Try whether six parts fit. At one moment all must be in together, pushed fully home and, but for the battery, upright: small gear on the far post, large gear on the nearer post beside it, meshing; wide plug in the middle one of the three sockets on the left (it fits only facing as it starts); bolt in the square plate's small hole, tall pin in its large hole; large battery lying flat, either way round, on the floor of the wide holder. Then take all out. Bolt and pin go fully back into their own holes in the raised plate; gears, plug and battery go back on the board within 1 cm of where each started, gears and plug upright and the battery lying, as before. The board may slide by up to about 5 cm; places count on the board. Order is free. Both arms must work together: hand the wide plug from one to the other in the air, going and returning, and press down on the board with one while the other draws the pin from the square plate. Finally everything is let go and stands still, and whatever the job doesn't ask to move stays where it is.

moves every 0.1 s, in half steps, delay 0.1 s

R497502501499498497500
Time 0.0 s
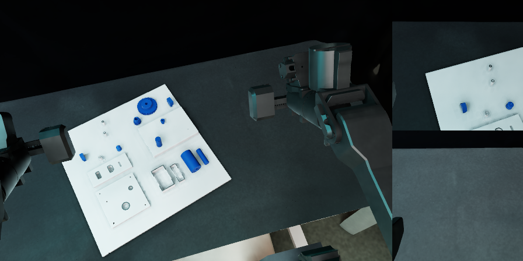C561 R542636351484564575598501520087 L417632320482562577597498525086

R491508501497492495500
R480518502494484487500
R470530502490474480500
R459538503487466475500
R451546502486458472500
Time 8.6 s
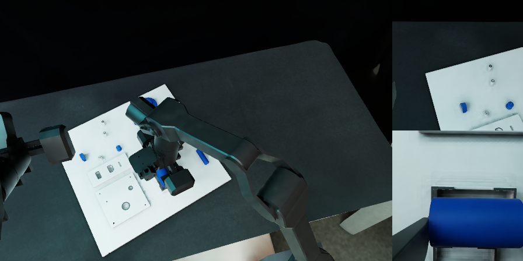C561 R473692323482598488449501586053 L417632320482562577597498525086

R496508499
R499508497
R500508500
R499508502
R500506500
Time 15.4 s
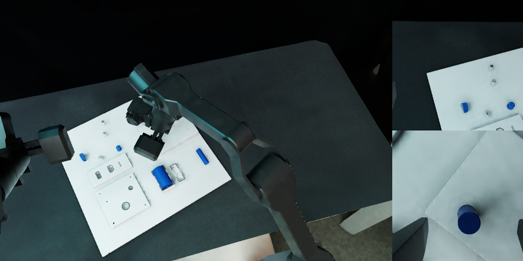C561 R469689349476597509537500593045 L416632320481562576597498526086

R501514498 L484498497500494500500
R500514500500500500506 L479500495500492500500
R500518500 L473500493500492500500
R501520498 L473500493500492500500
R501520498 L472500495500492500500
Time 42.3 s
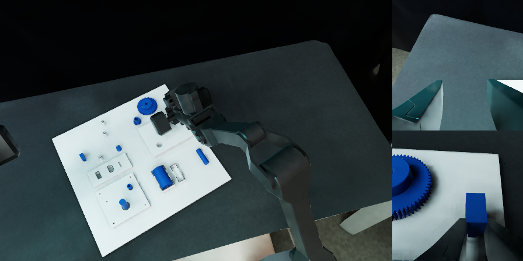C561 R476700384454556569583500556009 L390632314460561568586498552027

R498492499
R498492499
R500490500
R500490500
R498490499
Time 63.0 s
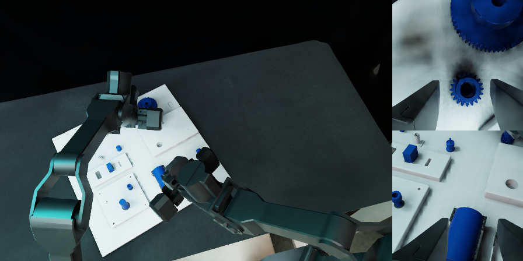C561 R478681321439556556568500574030 L452698369505589546600499491031

hold
L500500500499500502468
L500500500499500502468
L498500499500500500483
L500500500500500500488
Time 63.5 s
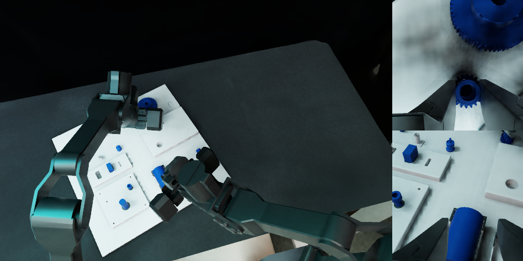C561 R478681321439556556568500574030 L452699369505589546600499491012

L500500500500500500488
L500500500500500500488
L498494499
L500486500
L500482500
L498480499
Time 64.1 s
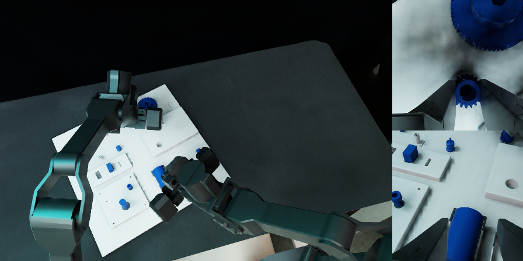C561 R478681321439556556568500574030 L452698368505589546600499491012

L498476499
L499470502
L501478503
L499492502
L498498499
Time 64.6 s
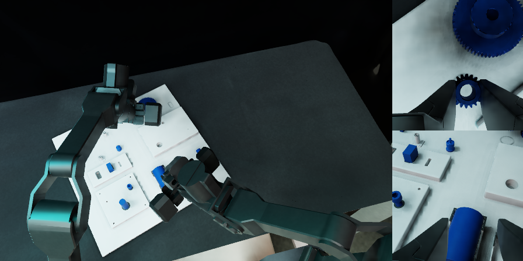C561 R478681321439556556568500574030 L452692369505589546600499491012

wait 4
L448498493500490500490
L352494469500470500490
L326494454500462500490
L400496471500478500490
L482500492
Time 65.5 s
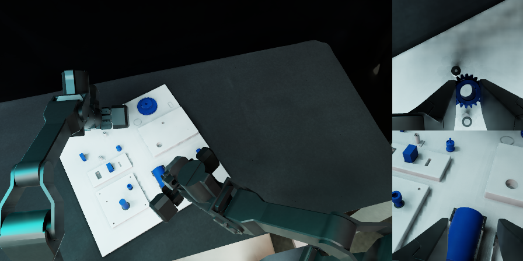C561 R478681321439556556568500574030 L427691363497589546600499509012

L508500501
hold
hold
hold
hold
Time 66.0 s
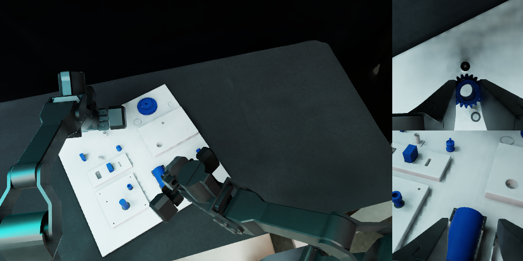C561 R478681321439556556568500574030 L427691363497589546600499509012

L500504506498500499490
L500506513496500499490
L500506513494500498490
L500504513494500500490
L499506510
L501506511496500499490
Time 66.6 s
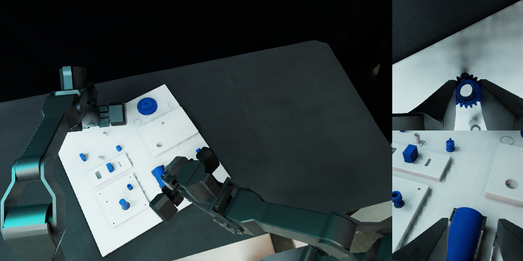C561 R478681321439556556568500574030 L427692365498590543600499509012

L499504508
L501504509
L500504506
L499506502
L500506500
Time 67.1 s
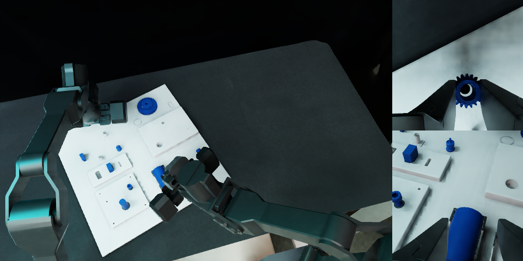C561 R478681321439556556568500574030 L427693367498591542600498509012

L500508500
L500508500
L500510500
L500510500
L500510500
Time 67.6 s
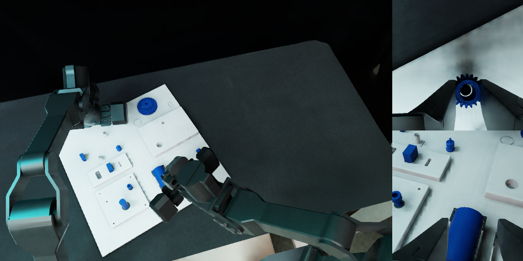C561 R478681321439556556568500574030 L427695367498591542600498509012

L500510500
L500510500
L501510498
L501508498
hold
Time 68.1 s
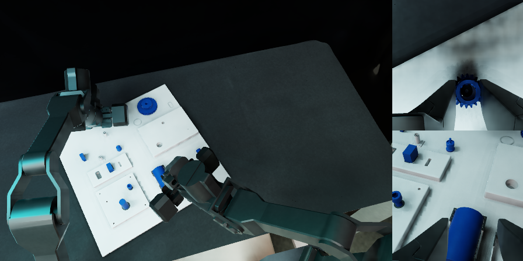C561 R478681321439556556568500574030 L427697367498591542600498509012

hold
hold
L500502500497500501490
L500506500
L500508500
L500510500497500501490
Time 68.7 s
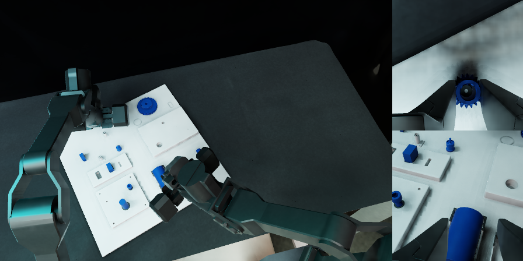C561 R478681321439556556568500574030 L427698367498591541600498508012

L500508500
L500504500
L500502500
L503500499
L502500501500500500514
L500502500498500499513
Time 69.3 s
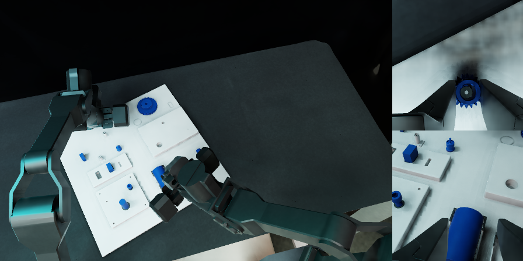C561 R478681321439556556568500574030 L427699367497591540600499509012

L501502498498500499512
hold
hold
hold
hold
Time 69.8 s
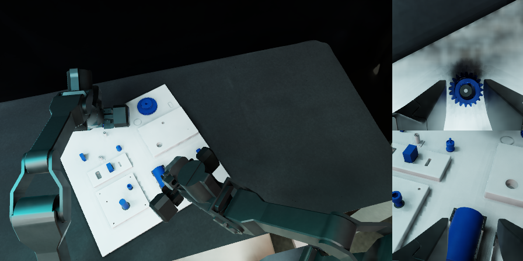C561 R478681321439556556568500574030 L427699367497592539600499509023

L500490500
L500480500
L500474500500500500527
L500472500500500500527
L500472500500500500514
L500482500
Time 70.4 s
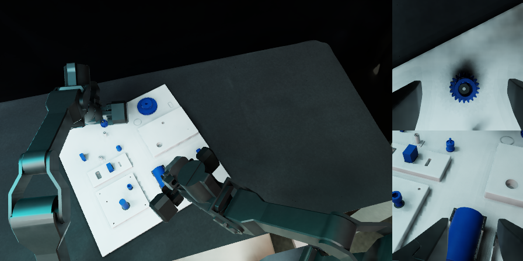C561 R478681321439556556568500574030 L427694367497592539600499509052

L500494500
hold
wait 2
L537502523504508499500
L622500569516524501500
L698498594527538501500
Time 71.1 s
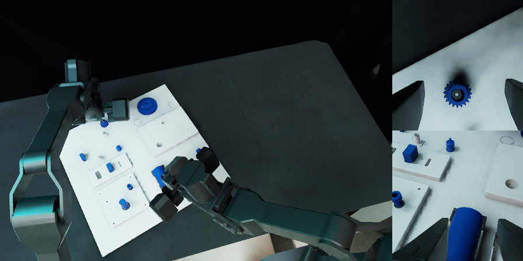C561 R478681321439556556568500574030 L432693371499591542600499505050

L683500572523534499500
L587500531511516499500
L512502508
L493498502
hold
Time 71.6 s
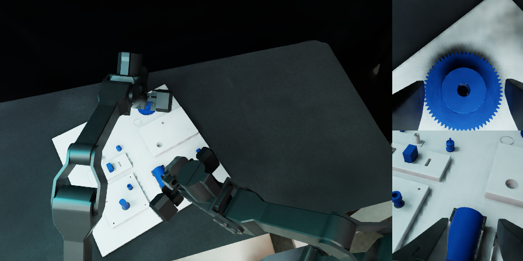C561 R478681321439556556568500574030 L459693382508585552599499487050

hold
hold
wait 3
L497508503
L497518503
L497524501
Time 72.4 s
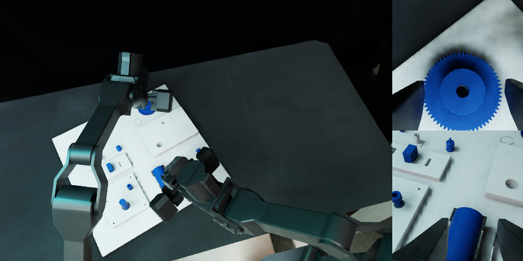C561 R478681321439556556568500574030 L459694382508585552599499487050

L498522499
L500520500
L499512502
L500508500
L500504500
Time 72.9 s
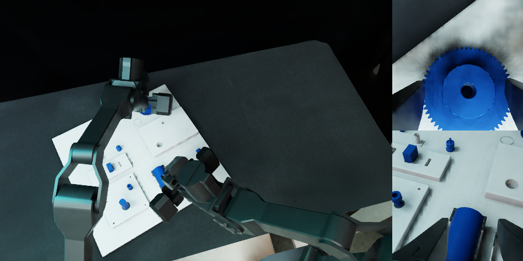C561 R478681321439556556568500574030 L458698382507585552599499487050

L501506498
L503504499
L500502500500502500467
L500500500500502500467
L502500501500500500482
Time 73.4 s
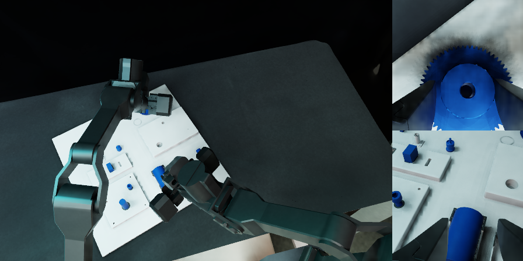C561 R478681321439556556568500574030 L458699382507585552599499487032

L501504498500500500489
L501502498500500500489
L500500500500500500489
L498492499
L498486499
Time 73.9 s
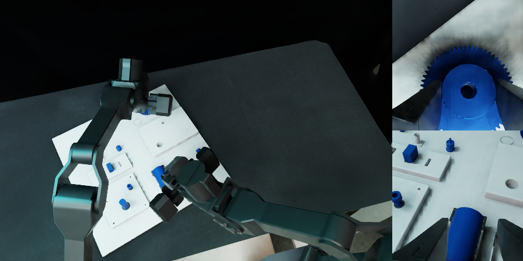C561 R478681321439556556568500574030 L458699382507585552599499487029

L497482501
L499478502
L500474500
L500470500
L498480499
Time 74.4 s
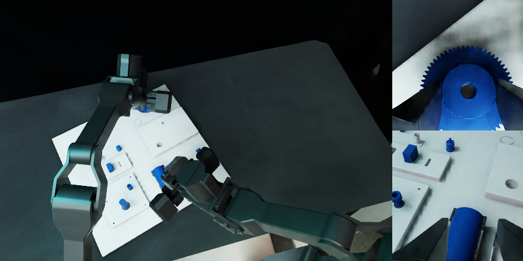C561 R478681321439556556568500574030 L458694382507585552599499487029

L502490501
hold
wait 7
L495500496
L483496488500498500490
L463492477500494500490
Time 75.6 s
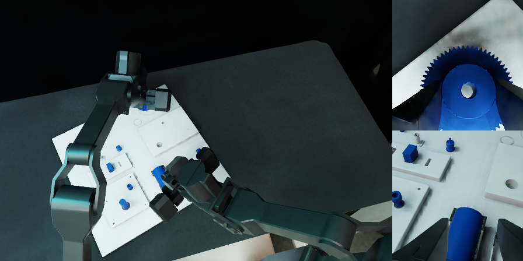C561 R478681321439556556568500574030 L457692382507585552599499487029

L449490464500490500490
L439490448500488500490
L435492436498488499490
L432494426498488499490
L435500419500486500490
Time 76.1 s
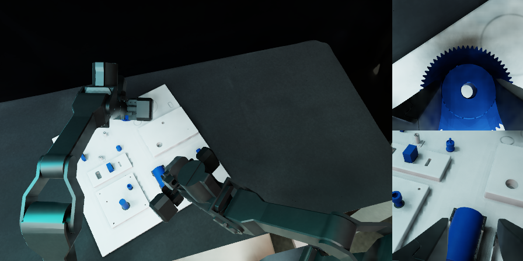C561 R478681321439556556568500574030 L444689370503585552600499496029

L440506416500486500490
L449508419500488500490
L459506429500490500490
L470508444500492500490
L484506465
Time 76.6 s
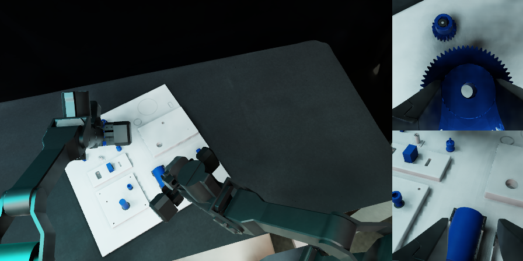C561 R478681321439556556568500574030 L431690351498585552600499506029

L494502485
hold
hold
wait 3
L499502508
L498504518498500499490
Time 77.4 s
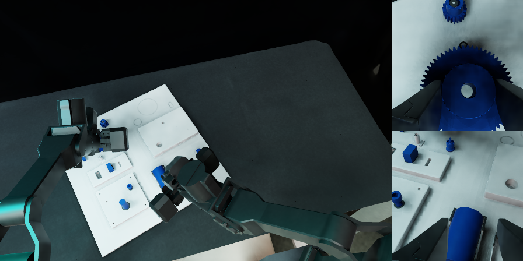C561 R478681321439556556568500574030 L430690348497585553600499507029

L496506524
L499506523
L499502515
L500502513498500499490
L499504515
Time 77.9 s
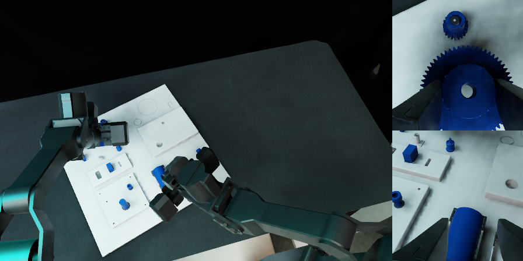C561 R478681321439556556568500574030 L430691353497586552600499507029

L499504515
L497504514
L497504514
L500504513498500499490
L501502511
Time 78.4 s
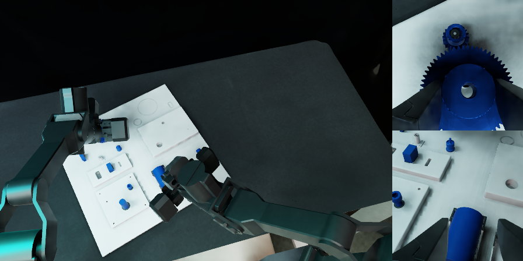C561 R478681321439556556568500574030 L429692356497586551600499507028

L499504508
L500506506
L499508504
L499506502
L500508500
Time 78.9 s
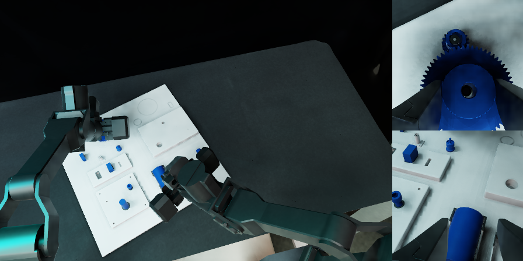C561 R478681321439556556568500574030 L429693358498586550600498507028

L500508500
L500510500
L500512500
L500510500
L500510500
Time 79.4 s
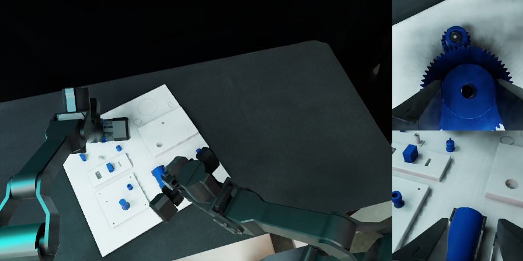C561 R478681321439556556568500574030 L429695358498586550600498507028

L500510500
L500512500
L500508500
hold
hold
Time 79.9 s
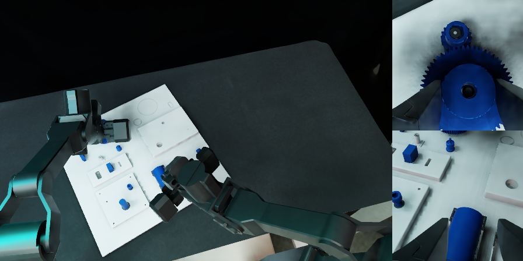C561 R478681321439556556568500574030 L429697358498586550600498507028

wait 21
L500502500
L497506501
L500508500
L500510500
L500504500
L501504498
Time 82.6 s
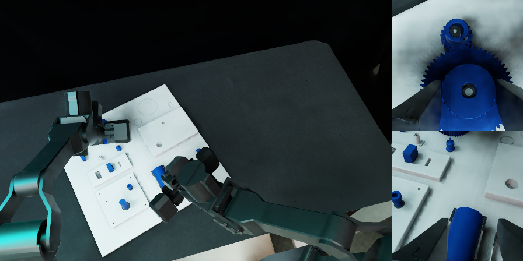C561 R478681321439556556568500574030 L429699358498586551600498507028

L501502498
L503500499
L502500501498502499514
L500502500498500499514
L500500500500500500510
hold
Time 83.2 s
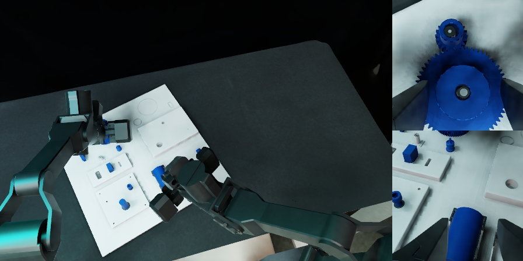C561 R478681321439556556568500574030 L430699358499586550600498507043

hold
hold
hold
L500492500
L498484499
L499474502500500500509
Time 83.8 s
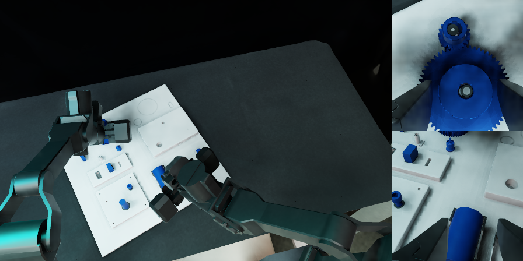C561 R478681321439556556568500574030 L430698357498587550600498507040

L499468502502500501509
L499474502
L501486503
L501494503
hold
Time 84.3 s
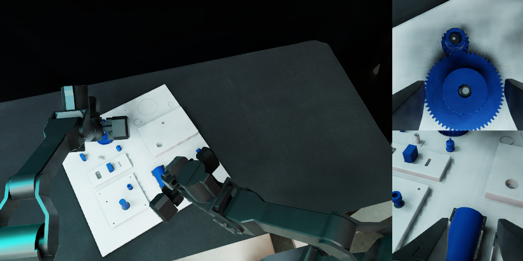C561 R478681321439556556568500574030 L429694357498587550600498507049

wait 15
L498512499502500501500
L499524497506498502500
L501520498
L498514499
L498514499
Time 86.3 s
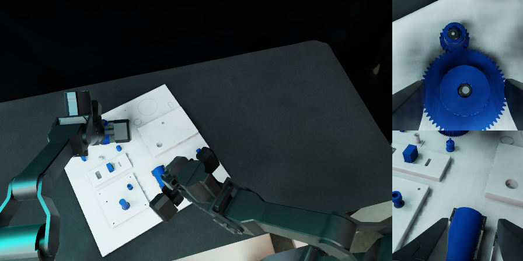C561 R478681321439556556568500574030 L430696357497585552600499507049

L498514499
L500510500
hold
hold
L499502497498500499468
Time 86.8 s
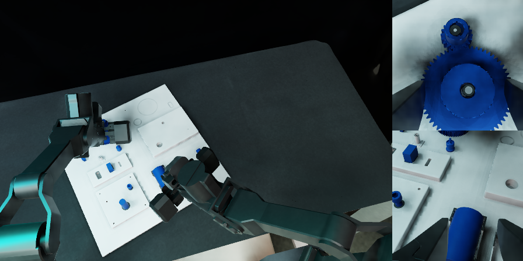C561 R478681321439556556568500574030 L429698357497585553600499507049

L499502497498500499468
L500500500500500500483
L500500500500500500489
L502502501500500500489
L500500500500500500489
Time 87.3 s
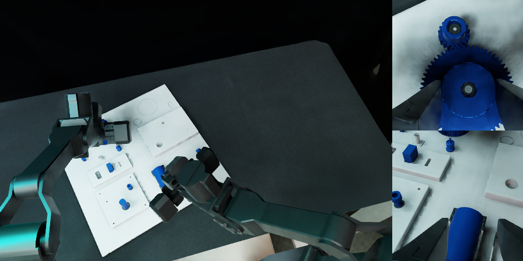C561 R478681321439556556568500574030 L429699357497585552600499507029

L500492500
L500486500
L497482501
L497480501
L500474500
L500470500
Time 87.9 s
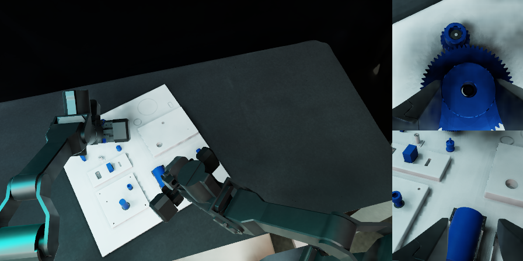C561 R478681321439556556568500574030 L429695357497585552600499507029

L499476502
L500476500
L500474500
L500476500
L499488502
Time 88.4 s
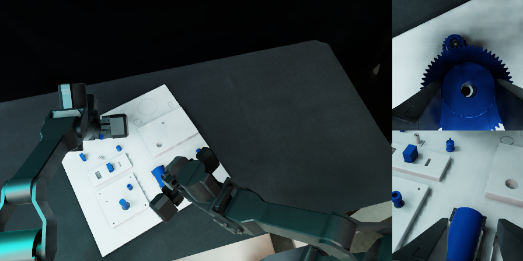C561 R478681321439556556568500574030 L429689357497585552600499507029

hold
hold
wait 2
L506500506
L521500526500504500490
L542500550500510500490
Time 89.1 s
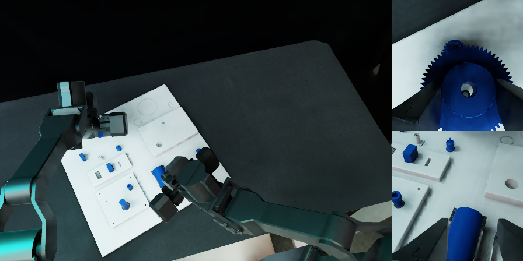C561 R478681321439556556568500574030 L430689359498585552600499507029

L561502569502514501490
L578508577502516501490
L587514574500518500490
L590518566500516500490
L583516553500514500490
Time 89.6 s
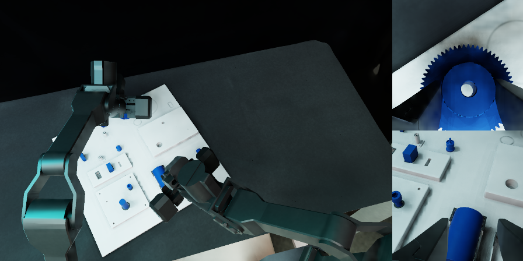C561 R478681321439556556568500574030 L447691375504585552600499494029

L567516539500512500490
L543512523500508500490
L514506509
hold
hold
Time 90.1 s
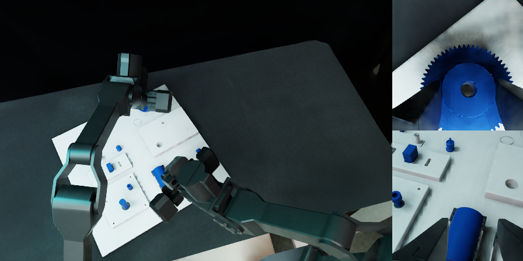C561 R478681321439556556568500574030 L458694382508585552599499487029

hold
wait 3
L502506501
L502512501498500499490
L502516501496500499490
L504516501
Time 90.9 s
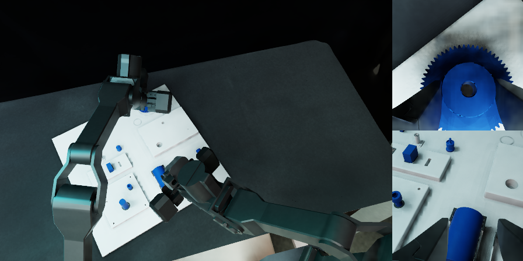C561 R478681321439556556568500574030 L458696382508585551599499487029

L502514501
L502510501
L502506501
L500504500
hold
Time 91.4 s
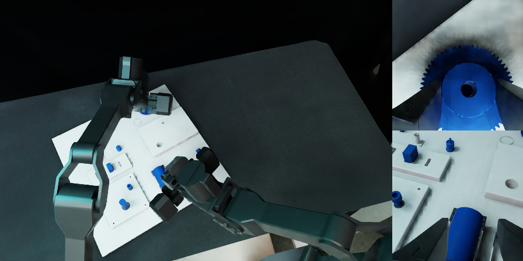C561 R478681321439556556568500574030 L458698382508586551599499487029

hold
L500500500498500499514
L500500500499500497513
L500500500500500500510
hold
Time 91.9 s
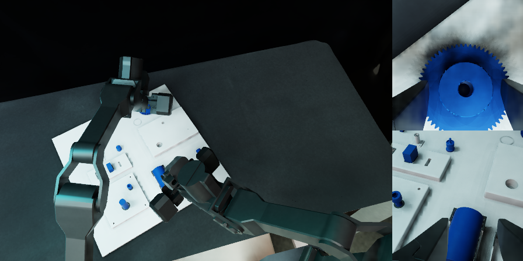C561 R478681321439556556568500574030 L458699382509586550599498487042

hold
hold
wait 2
L500492500
L500484500
L500476500
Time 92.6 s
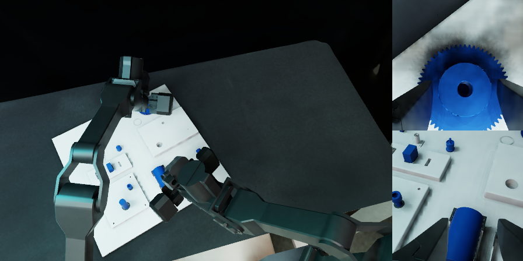C561 R478681321439556556568500574030 L459698382508586550599498487040

L498472499
L498468499
L500482500
L500494500
hold
